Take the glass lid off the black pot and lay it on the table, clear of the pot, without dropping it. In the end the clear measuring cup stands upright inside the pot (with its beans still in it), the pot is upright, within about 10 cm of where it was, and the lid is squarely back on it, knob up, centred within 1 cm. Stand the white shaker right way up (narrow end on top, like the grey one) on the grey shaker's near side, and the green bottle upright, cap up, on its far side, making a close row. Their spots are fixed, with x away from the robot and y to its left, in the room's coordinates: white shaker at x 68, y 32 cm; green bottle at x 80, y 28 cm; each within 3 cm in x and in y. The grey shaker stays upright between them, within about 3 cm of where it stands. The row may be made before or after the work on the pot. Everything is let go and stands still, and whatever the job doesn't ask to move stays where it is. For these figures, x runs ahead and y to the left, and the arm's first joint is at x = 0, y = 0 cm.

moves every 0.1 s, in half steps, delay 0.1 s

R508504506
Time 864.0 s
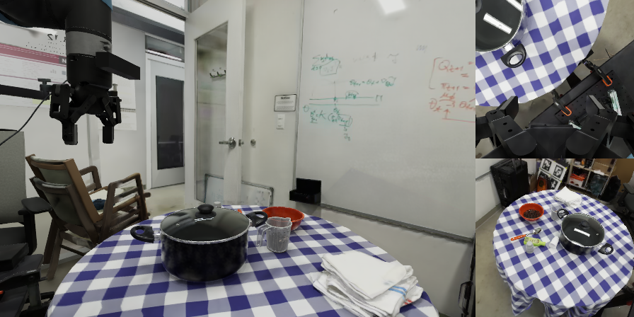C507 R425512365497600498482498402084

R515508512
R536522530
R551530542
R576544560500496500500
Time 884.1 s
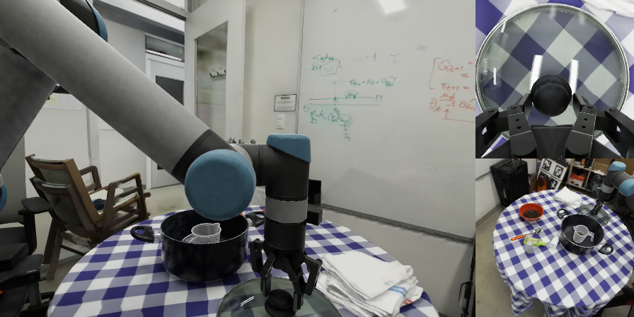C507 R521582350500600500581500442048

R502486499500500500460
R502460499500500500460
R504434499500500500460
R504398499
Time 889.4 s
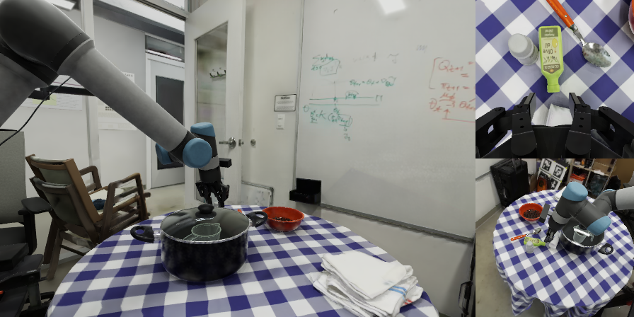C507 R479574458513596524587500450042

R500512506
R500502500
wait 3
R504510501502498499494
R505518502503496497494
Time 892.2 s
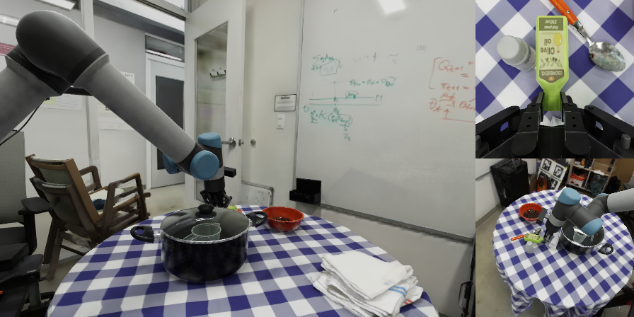C507 R481578461505596527584511446018

R501360504495544551490
R504388511493548553490
R505410515492548556490
R509450525493550558490
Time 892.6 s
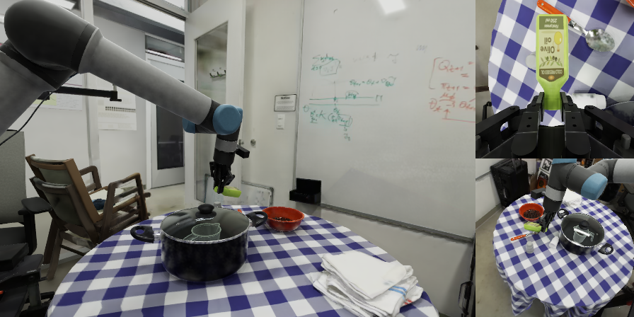C507 R481556462480595525558531425018

R513472530493550560490
R514492533493552560490
R514494533492552560490
R514496533492552560490
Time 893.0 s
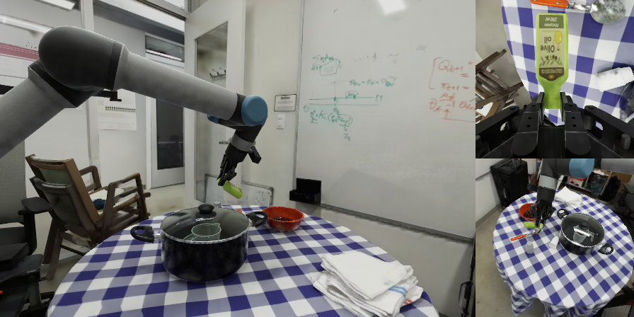C507 R483551467455584531517542411018

R516496535492552562490
R516498535492552562490
R516500535492552562490
R518512540492550560490
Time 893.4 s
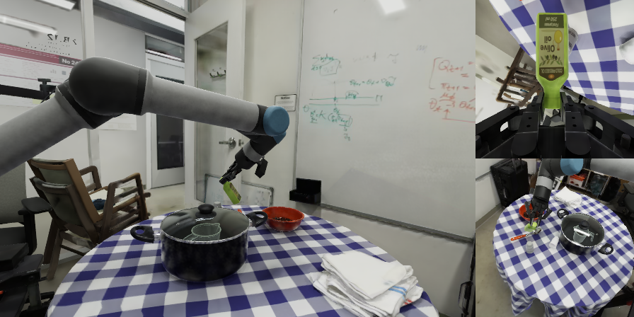C507 R485550474438564545472535411019

R520526546492552560490
R524546549492546556490
R524560549493544551490
R520562540494532538490
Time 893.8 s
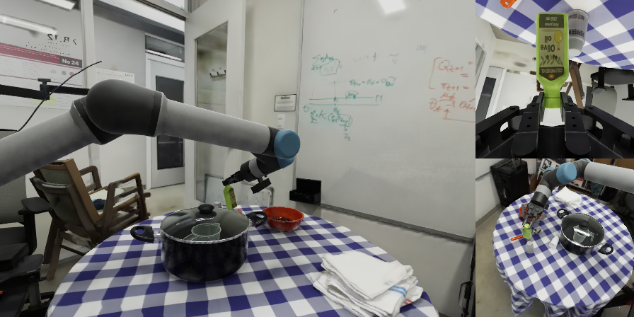C507 R489556482434543562437513424019

R515556531495524529490
R509536514499512515490
R506524506500506506490
R502508499
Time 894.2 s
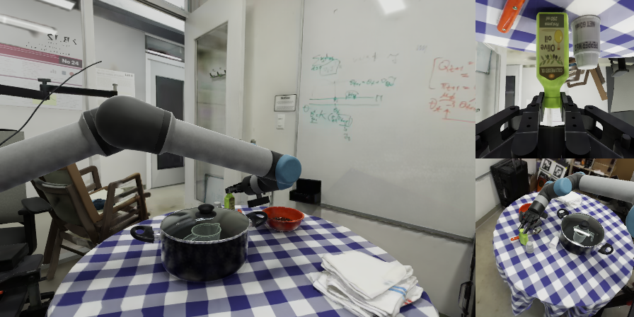C507 R491564487437534570426500433019

hold
hold
hold
hold
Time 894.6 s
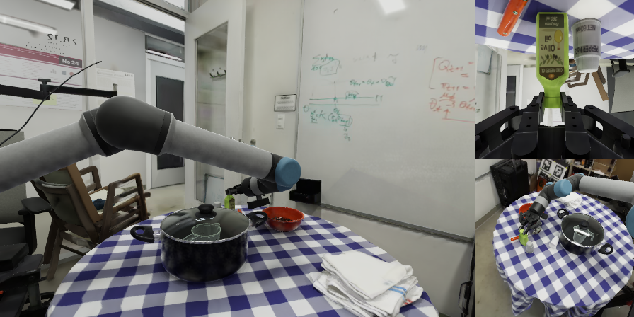C507 R491565487437534570426500433019

R502498499
R500500500
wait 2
R500500500500500500518
R500498500500500500518
R503494497500500500518
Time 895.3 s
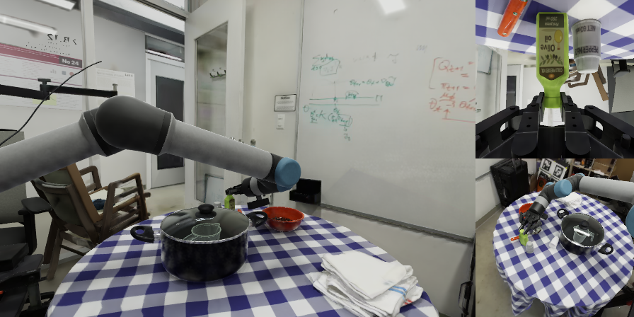C507 R491566487437534570425500433021

R508490493500500500512
R516480484
R521472476
R521474463491498493500
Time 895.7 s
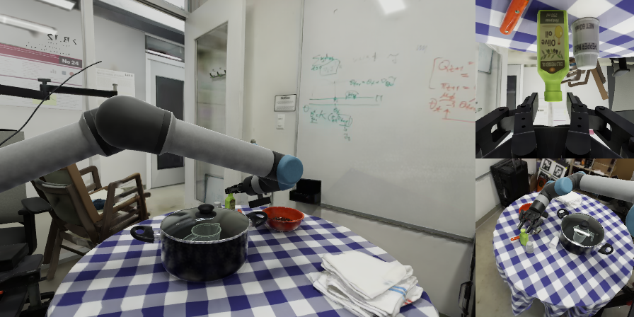C507 R493563486437534570425500433037

R516474456485496486500
R502488451469494473500
R489500451460494465500
R473518448448492455500
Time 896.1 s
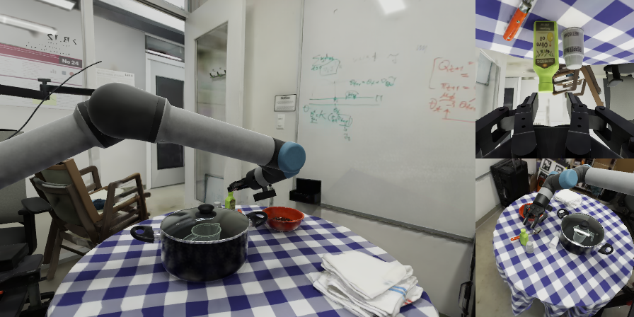C507 R495561478440549563427499432037

R464526447443490452500
R457532443440490449524
R456532441440490449524
R456530441442490448524
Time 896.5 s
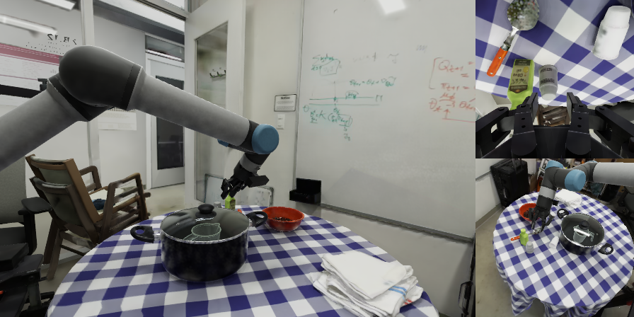C507 R489566467457583536431496428042

R456530441440490449513
R457528443440490449500
R459528444440490449500
R467522454450490454500
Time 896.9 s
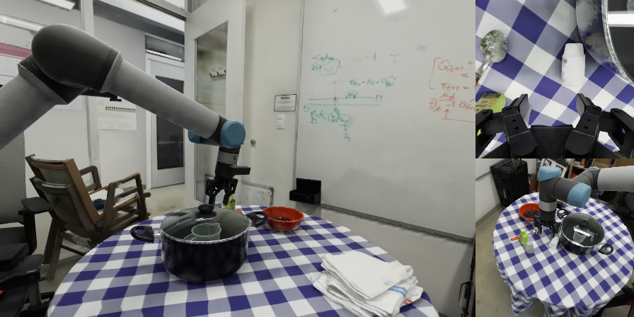C507 R481572456486599499433490427061

R472518461456492460500
R481510475472494474500
R486506484479498484500
R494500496491498493500
